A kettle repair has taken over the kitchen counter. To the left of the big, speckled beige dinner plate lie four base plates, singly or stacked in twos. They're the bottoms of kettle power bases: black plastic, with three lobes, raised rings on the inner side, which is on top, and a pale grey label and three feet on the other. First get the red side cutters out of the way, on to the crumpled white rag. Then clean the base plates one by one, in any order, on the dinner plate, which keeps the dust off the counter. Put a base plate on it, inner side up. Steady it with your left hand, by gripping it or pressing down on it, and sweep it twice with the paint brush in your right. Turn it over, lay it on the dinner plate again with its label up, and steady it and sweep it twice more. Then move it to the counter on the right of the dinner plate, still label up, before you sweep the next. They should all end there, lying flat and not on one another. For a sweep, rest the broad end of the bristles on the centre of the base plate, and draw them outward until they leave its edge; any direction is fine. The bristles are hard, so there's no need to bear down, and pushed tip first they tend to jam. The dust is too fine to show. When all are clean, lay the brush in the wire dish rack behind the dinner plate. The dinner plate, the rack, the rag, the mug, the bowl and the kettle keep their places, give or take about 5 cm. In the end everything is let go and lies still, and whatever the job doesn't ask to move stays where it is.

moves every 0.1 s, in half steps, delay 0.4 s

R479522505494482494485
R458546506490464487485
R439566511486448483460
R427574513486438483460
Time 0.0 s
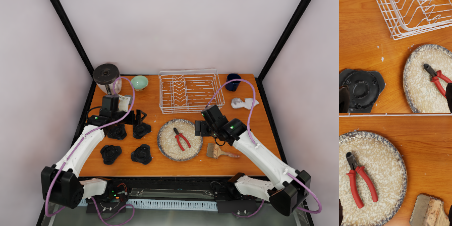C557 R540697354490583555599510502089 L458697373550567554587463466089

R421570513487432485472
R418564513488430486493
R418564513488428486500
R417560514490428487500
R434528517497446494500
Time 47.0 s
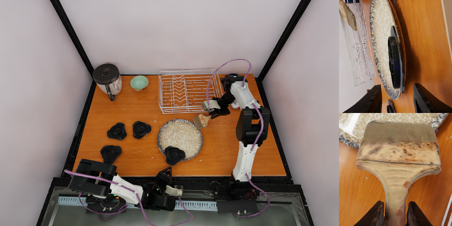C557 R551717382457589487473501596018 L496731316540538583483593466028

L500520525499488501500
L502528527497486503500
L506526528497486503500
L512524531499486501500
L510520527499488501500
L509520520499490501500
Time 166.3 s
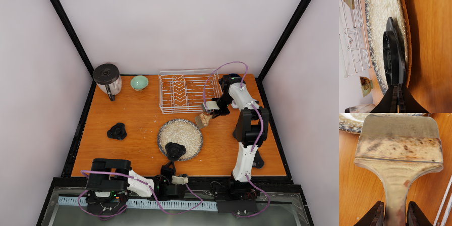C557 R554720385467594492475499597018 L498735328525538589491592463000

L505436530499530501500
L508436552494542500500
L515454568492552503500
L527468565492562506500
L538470553496570504500
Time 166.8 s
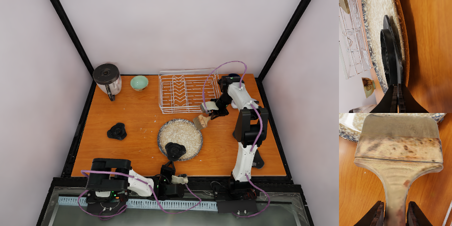C557 R552720383465593489474502596018 L497732329527539588486592463000

L543470544500576500500
L542470537506578494500
L540470533510578490500
L540468528512580487500
L541468523515580484500
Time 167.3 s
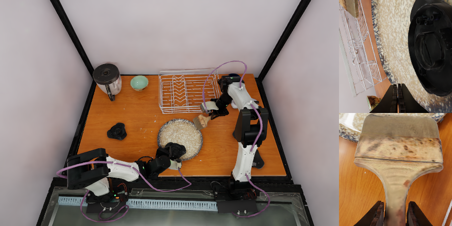C557 R552720383465593489474502597018 L496727347543547577474588461000

L540476502512566487500
L542470485512550487500
L546458475512536487500
L543456478511526486500
L534460485510520487500
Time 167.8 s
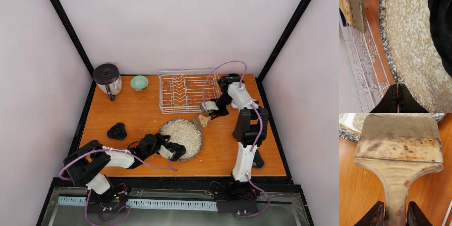C557 R552720383465593489474502597018 L495728359565546560465589470000

L531462488510516487500
L525468491508512489500
L517476494507508493500
L508486497504504496500
L501494501
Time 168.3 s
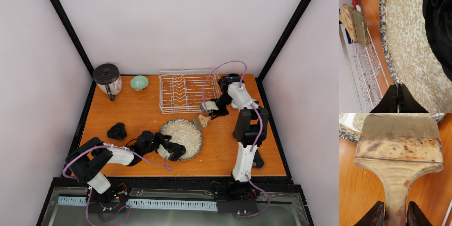C557 R552720383465593489474502597018 L499726357573543553464590476000

hold
hold
hold
hold
hold
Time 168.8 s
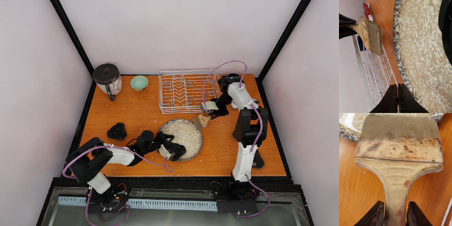C557 R552720383465593489474502597018 L502723356577538551467592481000

hold
L499494499490494507500
L501488496482488513500
L500486494472482520500
L497496492464478526500
L486524489454474533514
L478548485447470541514
L474556481443468545527
L471556478443468545515
